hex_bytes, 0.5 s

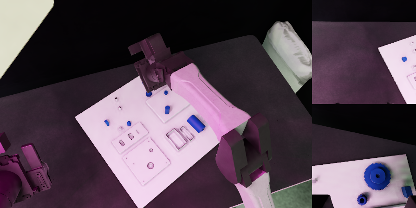R -12 678 431, -30 81 50, 86 0 51, 33. L -285 538 108, -21 67 71, 95 -2 31, 73. Camera 757, 0 88 47, 100 0 0

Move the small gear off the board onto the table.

7FF8078068098017F28D2800800800800800800030
